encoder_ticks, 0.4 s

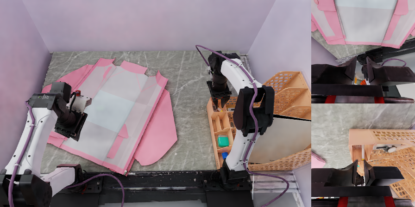R joints 6 111 91 -73 10 1, 317 -304 106, -3 -17 -98, 9 -98 17, 21. L joints -1 64 59 -78 3 18, 152 304 155, 14 -6 -99, -34 -94 1, 34. Camera -177 8 937, 52 -3 -86, -2 -100 2
2114,3305,3079,1216,2162,2055,21,2039,2772,2723,1163,2081,2256,34

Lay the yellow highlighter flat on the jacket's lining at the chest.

2104,3304,3010,1300,2177,2026,21,2039,2772,2723,1163,2081,2256,34
